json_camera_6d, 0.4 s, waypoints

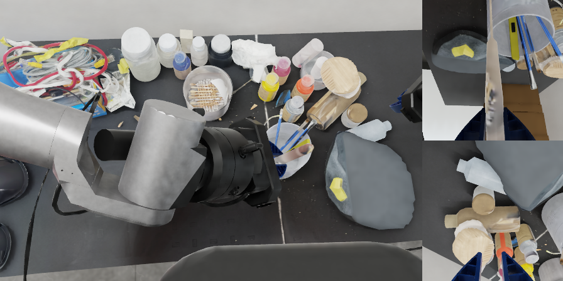R 309 -66 715, -14 12 98, -72 67 -19, 17. L 108 30 672, 59 1 81, -27 -94 21, 14. Camera 885, 0 -23 -97
{"right": {"position": [0.309, -0.066, 0.715], "rotation": [0.677, 0.736, 0.006, -0.722, 0.666, -0.186], "gripper": 0.017}, "left": {"position": [0.108, 0.030, 0.672], "rotation": [-0.762, 0.347, 0.547, -0.275, -0.938, 0.212], "gripper": 0.014}}

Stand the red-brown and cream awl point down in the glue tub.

{"right": {"position": [0.309, -0.066, 0.715], "rotation": [0.678, 0.735, 0.006, -0.721, 0.667, -0.187], "gripper": 0.017}, "left": {"position": [0.157, 0.020, 0.659], "rotation": [-0.653, 0.127, 0.747, -0.086, -0.992, 0.094], "gripper": 0.000}}
